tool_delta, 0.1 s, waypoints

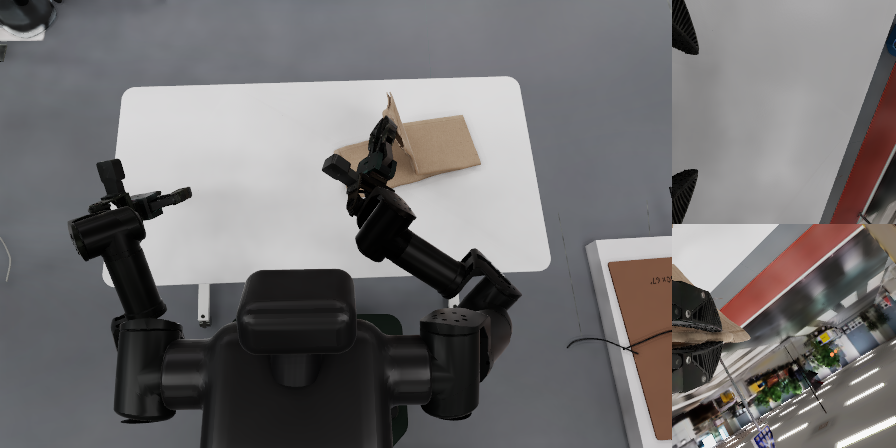R 130 1053 608, 19 13 97, 55 -83 0, 9. L -391 1188 483, 37 70 61, 90 -43 -5, 94. Camera 1281, 1 95 31, 100 -1 0

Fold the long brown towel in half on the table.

R506442494501502493491
